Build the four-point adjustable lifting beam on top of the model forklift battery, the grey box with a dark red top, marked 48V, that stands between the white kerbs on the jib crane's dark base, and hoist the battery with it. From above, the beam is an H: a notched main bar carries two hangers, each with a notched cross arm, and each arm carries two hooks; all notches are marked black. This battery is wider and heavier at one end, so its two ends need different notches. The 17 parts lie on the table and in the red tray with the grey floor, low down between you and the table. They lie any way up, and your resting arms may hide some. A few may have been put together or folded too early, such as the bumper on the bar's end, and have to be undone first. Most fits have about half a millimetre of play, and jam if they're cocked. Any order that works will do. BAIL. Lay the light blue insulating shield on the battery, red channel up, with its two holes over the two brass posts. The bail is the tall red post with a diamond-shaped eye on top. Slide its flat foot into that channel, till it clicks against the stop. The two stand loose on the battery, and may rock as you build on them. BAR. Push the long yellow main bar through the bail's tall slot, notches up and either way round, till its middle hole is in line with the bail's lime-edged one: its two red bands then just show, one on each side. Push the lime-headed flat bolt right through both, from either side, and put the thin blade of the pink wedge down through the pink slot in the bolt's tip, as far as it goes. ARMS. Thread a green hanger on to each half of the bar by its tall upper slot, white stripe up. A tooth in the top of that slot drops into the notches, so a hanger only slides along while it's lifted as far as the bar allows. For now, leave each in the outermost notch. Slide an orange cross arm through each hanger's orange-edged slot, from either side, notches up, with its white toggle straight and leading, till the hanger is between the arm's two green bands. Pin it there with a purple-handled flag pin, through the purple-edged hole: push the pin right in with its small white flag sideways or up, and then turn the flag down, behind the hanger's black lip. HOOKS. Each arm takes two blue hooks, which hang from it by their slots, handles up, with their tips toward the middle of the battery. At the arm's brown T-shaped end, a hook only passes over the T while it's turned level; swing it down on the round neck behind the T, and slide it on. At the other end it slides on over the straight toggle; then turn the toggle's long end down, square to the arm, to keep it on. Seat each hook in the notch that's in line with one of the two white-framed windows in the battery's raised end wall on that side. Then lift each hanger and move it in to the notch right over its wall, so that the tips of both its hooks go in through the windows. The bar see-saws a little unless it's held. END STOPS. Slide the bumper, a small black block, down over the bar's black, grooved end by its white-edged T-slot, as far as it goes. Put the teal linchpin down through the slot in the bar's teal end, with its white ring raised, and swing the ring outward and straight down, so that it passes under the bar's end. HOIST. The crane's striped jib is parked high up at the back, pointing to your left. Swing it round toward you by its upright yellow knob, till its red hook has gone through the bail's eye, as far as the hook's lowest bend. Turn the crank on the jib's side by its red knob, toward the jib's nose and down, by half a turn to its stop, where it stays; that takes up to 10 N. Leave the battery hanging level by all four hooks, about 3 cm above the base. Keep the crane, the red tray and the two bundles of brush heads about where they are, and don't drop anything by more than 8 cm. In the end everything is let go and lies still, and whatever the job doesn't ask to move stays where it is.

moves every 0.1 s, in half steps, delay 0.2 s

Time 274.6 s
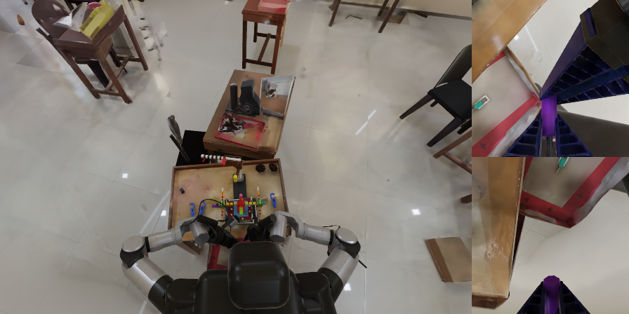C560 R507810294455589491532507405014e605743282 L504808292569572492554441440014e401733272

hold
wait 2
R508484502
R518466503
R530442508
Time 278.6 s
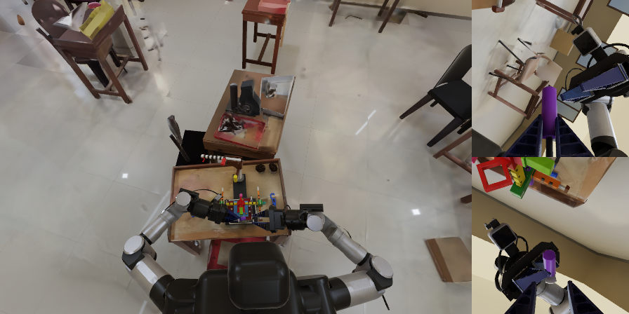C560 R516769315411544516506545411029e624736257 L503771315594529484533414538013e404736274

R481508504
R467514507
R471514505
R477512504
R478512506
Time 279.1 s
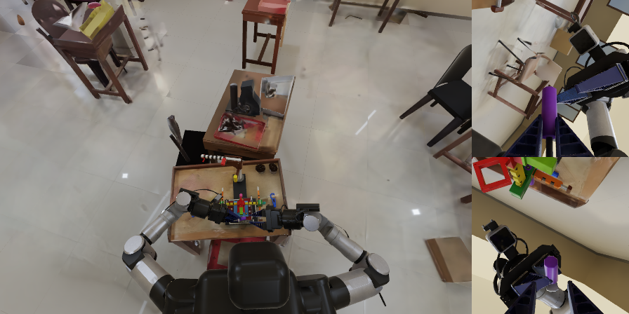C560 R512771316411544516507546411029e622738259 L503771315594529484533414538013e404736275

R480512502
R485510502502500499500
R488508503
R489506502
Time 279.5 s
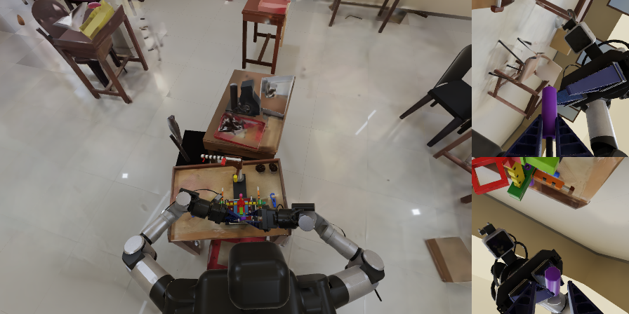C560 R508773317411544516507546411029e620740262 L503771315594529484533414538013e404736275

R491508501
R489508502
R489506502
R493504500
